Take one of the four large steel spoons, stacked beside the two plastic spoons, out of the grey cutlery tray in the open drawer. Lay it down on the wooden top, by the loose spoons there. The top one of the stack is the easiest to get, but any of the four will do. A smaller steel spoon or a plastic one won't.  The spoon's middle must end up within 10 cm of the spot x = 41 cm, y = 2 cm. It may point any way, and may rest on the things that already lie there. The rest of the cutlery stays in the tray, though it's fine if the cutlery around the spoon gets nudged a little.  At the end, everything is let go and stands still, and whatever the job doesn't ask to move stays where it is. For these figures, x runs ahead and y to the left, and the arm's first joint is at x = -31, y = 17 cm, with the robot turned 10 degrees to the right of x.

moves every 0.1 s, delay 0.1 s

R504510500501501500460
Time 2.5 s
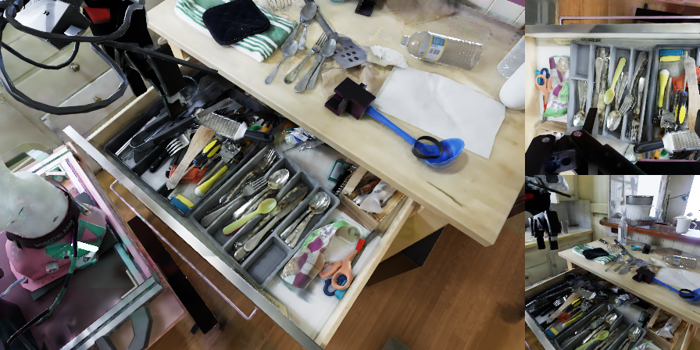C564 R460594324511596476425524561083e353527275

R508520500502501500460
R516539500505502500460
R523554500507503499460
R528567499508505499460
R531574497508505499466
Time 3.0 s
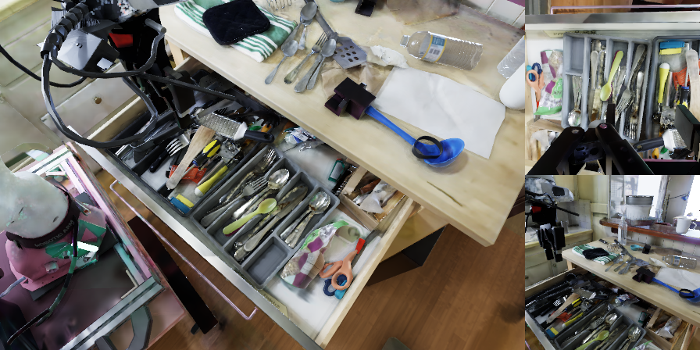C564 R465606325510598482425520563045e357525277

R533577496508506499475
R534578496508506499483
R534578496508506499493
R535578496507505499500
R535578495507505499500
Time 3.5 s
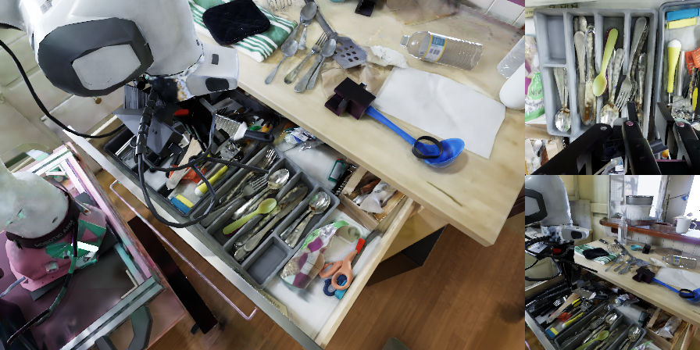C564 R475632325510599493429512569019e370520283

R534579495507504500500
R532580497508504500500
R531581499508503501500
R529579499507503500500
R528575497505502499500
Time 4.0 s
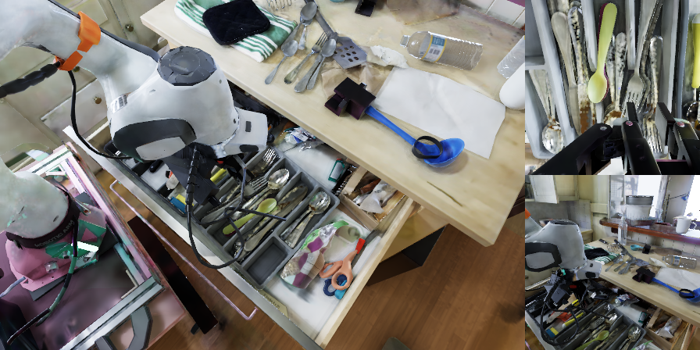C564 R485663326509599507435501576020e399518300

R527564496e573528564
R524557497e564530550
R519543497
R515530496
R512515496
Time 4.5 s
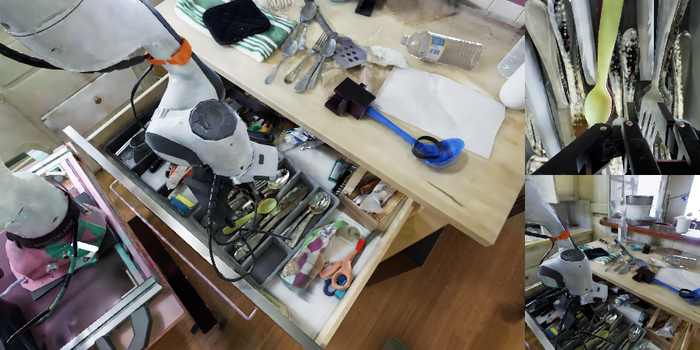C564 R490682325509599508436500577020e419524317

R510504498
R508498499
R507497499
R506497499
R505497499
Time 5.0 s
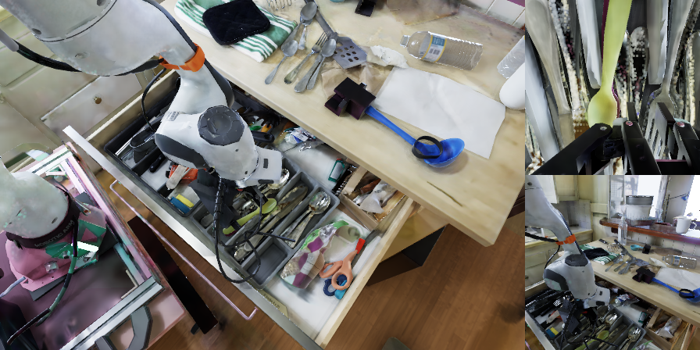C564 R491683325510599508435500576020e423527318

R504498498
R503498499
hold
hold
hold
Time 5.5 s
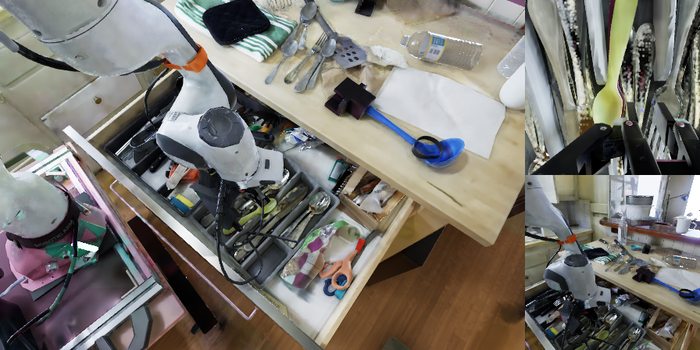C564 R493683324511599508435501576020e423527318

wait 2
R500505500
R500510500
R501515499
R501518498
R502518498
R503517498
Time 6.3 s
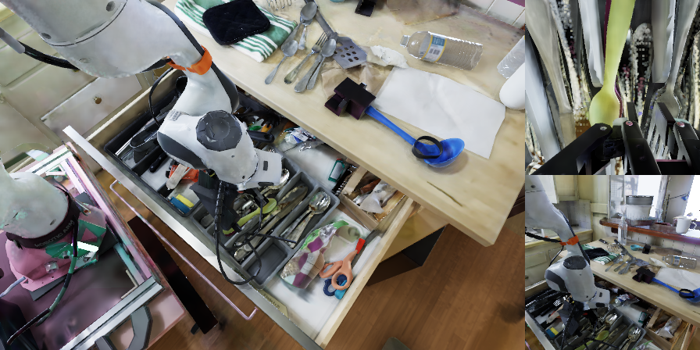C564 R492685325511599509435500576020e425528318

R503516499
R503514499
R502513499
R502512499
R502510499
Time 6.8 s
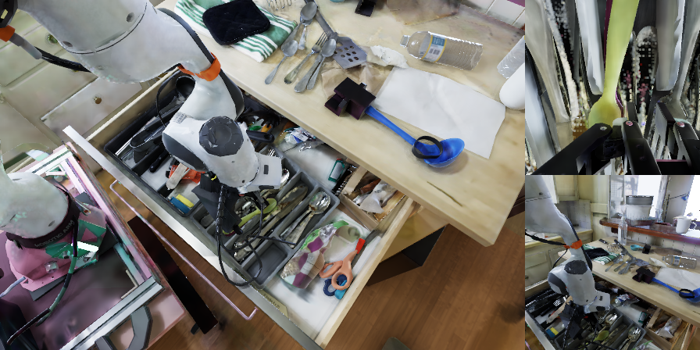C564 R492689325511599509435501576020e429530319

R502508499
R502507499500500501480
R502506499500500501480
R501505500500500501483
R501505500500500501487
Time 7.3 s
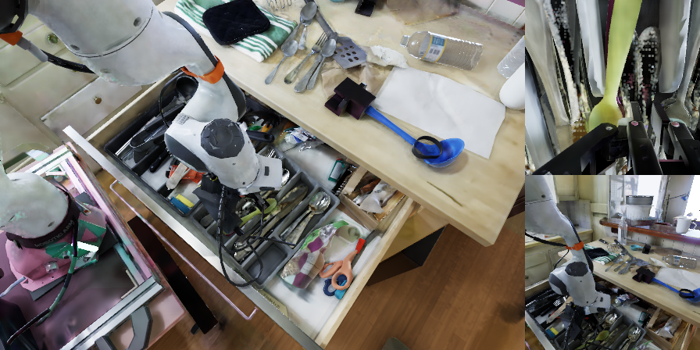C564 R493690324511599509435501576012e430531319

R500505500500500501487
R500505500500500501487
R500505500
R500505500
R500505500
R499505500
R499505500
R499505500
R499505500
R499505500
R499505500
R499505500
R499505500
R499505500
R500501500
R500496500
R500485501
R500473502
R498454505
R495437509
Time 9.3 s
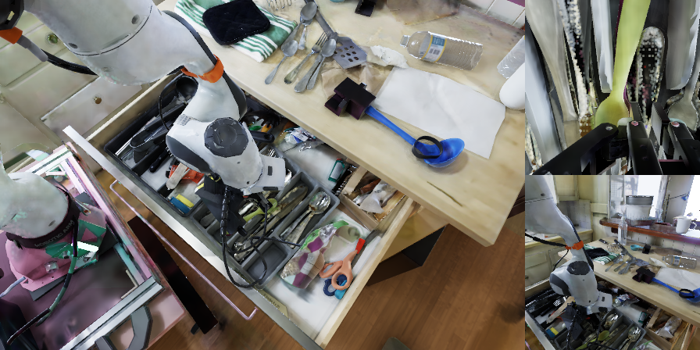C564 R495688323511599507434502575012e428530318

R489419513502500501490
R482408516502499502490
R477403518502498504490
R474401518502497504490
R479405525501497504490
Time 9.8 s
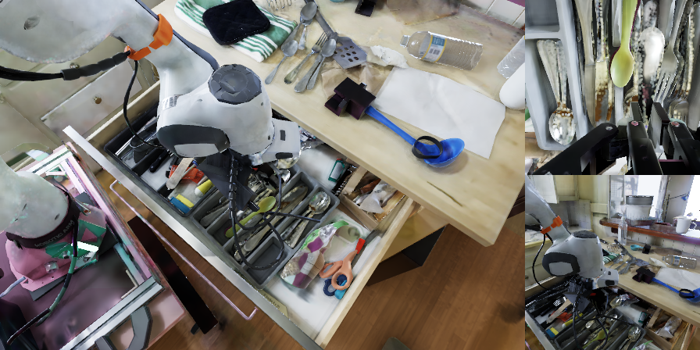C564 R498658328510599506430503571012e407519307

R486410531499496503490
R498426545498496503490
R507442557496495503490
R516465568494495504490
R522483575493495505490
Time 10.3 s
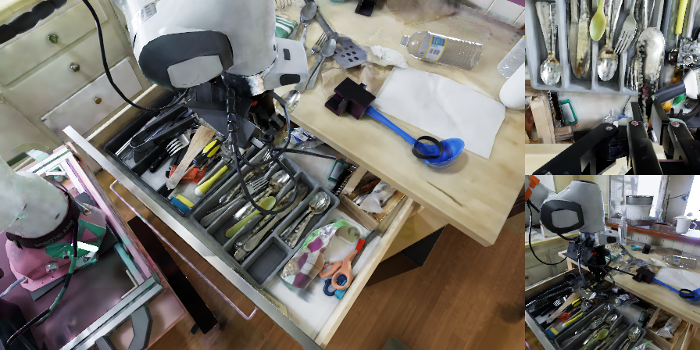C564 R499629346507599508423500564012e395517299

R528498579493496505490
R533506580493496505490
R535509580493497505490
R536507581493497505490
R537507581493496504490
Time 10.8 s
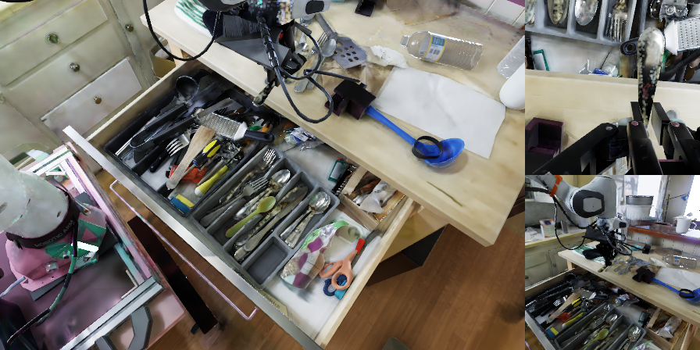C564 R507628373503600505418500557012e407520314

R537506581493496504490
R534511573494497503490
R532516566495499502490
R526522552495501502490
R521526541496502501490
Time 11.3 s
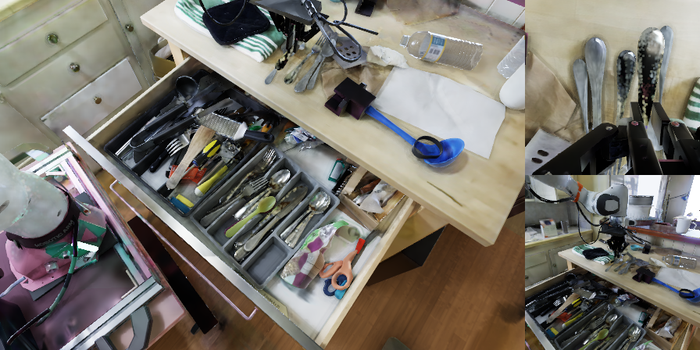C564 R519633403500600502414499550012e423533335

R515525527496503501490
R510522517497504500490
R505517508497504500490
R502512503497504500490
R500507501498504500490
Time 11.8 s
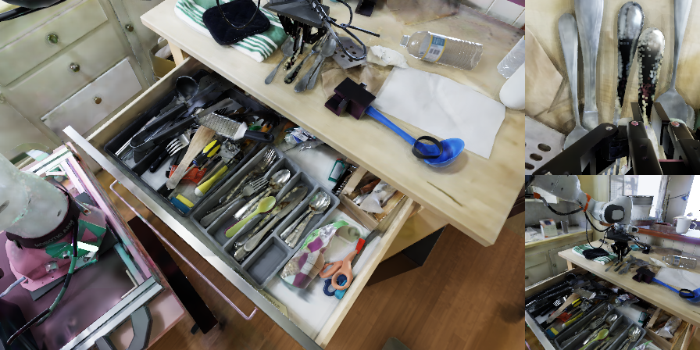C564 R523643410499600500413499549012e429543343

R500505501498504499490
R500503500498504499490
R500501501498504499490
R500500501499504499490
R500499501499504499490
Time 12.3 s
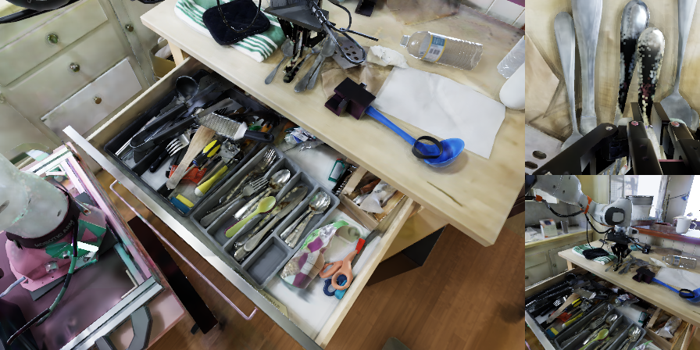C564 R523644410498600500413499549012e430544344

R500499500499504499490
R500499500498504499490
R500499500498504499490
R500500500498503499490
hold
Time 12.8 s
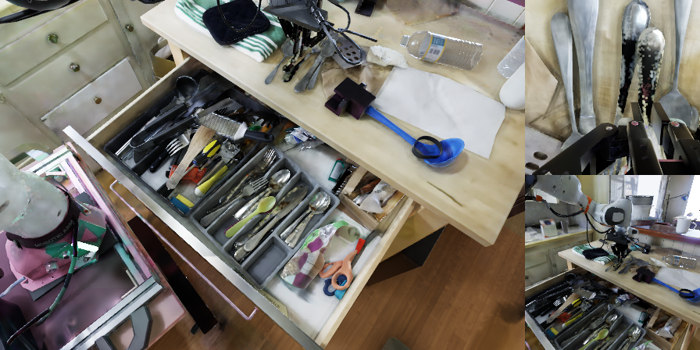C564 R523644411498600500415499552012e430544344

R501500498498500499514
R501499497498499499508
R502499496498499499508
R501499496
R500500497
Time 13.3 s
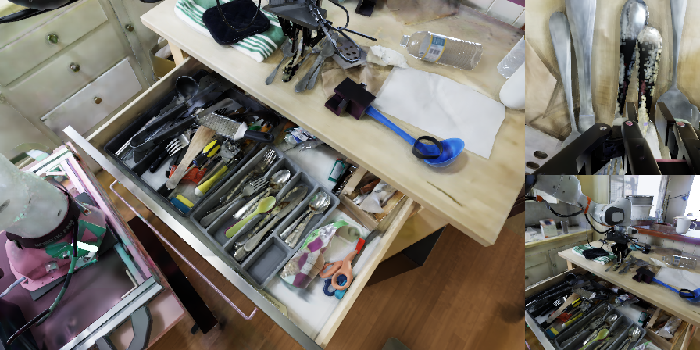C564 R523644411499600499415500553020e430544345

R499500498
hold
hold
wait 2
R499492500
R500484500
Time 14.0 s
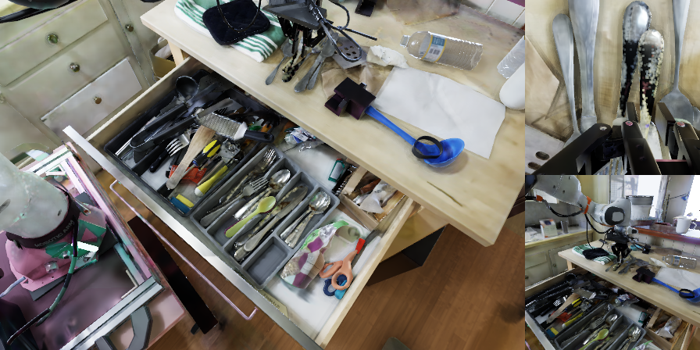C564 R523644410499600498415500552020e429544344

R499468499
R497455498
R494445495
R491439492
R488445490501500500540
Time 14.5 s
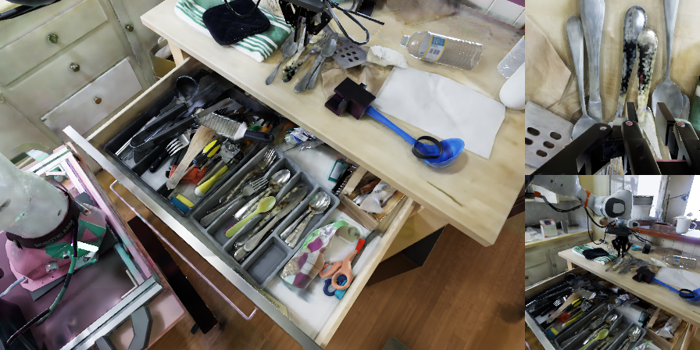C564 R523631410499600497415501552020e428541343

R487454488501500500540
R489472491501500500540
R491486494501500501538
R492496496501500501530
R493501496501500501521
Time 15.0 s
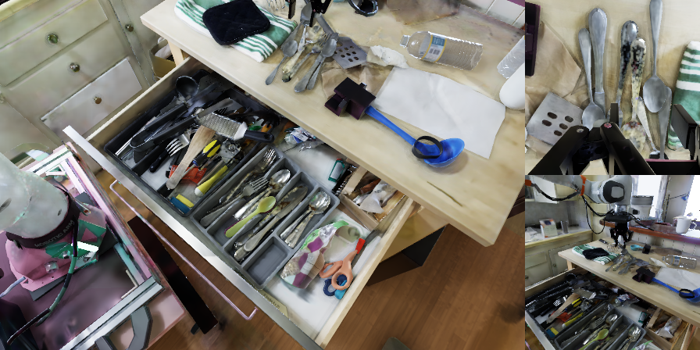C564 R522619408500600498415501553057e425537340

R493501497501500501513
R494500497
R494499498
R495498499
R496497500
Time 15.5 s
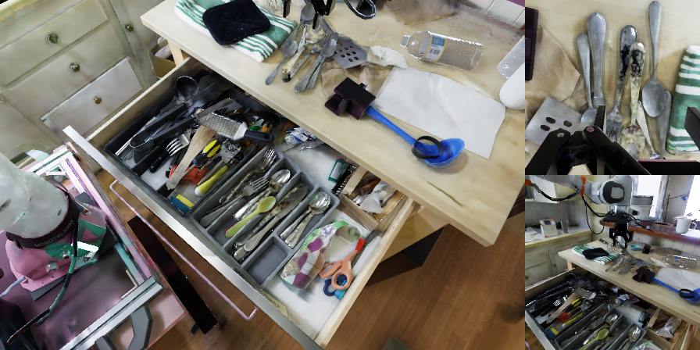C564 R521620407499600497415500553070e425537339

R498498501
R499499502
R500501503
R501502503
R501502502
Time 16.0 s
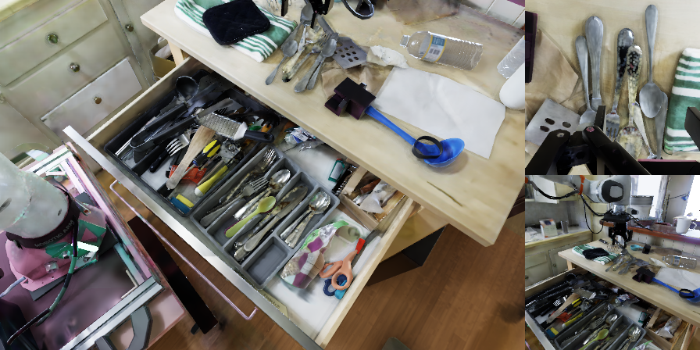C564 R520619406499600498415500553070e424535338

R501501502
hold
hold
hold
hold
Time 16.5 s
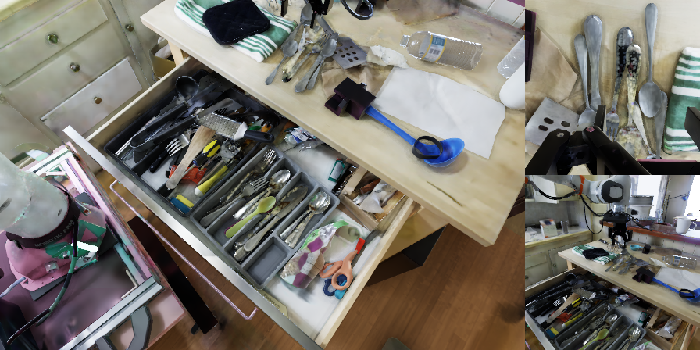C564 R520619407499600498415500553070e424535338

hold
hold
hold
hold
hold
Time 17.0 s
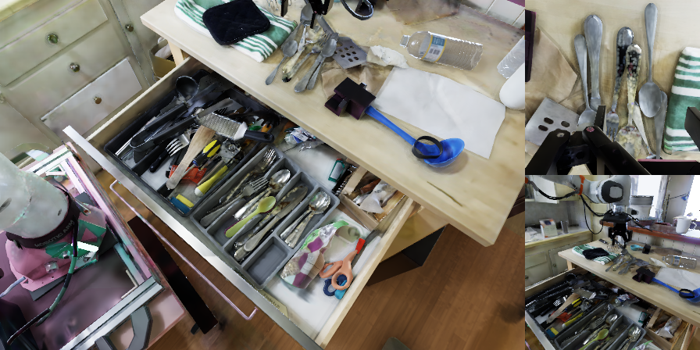C564 R520619407499600498415500553070e424535338

hold
hold
hold
hold
hold
